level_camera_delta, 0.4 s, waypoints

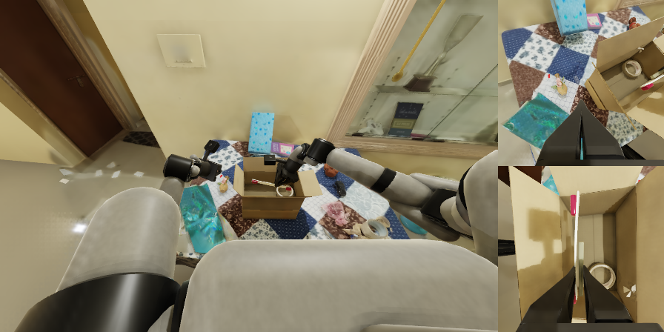R 117 512 396, -42 90 -11, 5 14 99, 12. L -124 480 434, 42 73 54, 86 -12 -50, 0. Base. Camera 746, 0 72 70, 100 0 0

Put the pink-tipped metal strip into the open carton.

R503504505500499498488 L500500500500500500500 B500500500
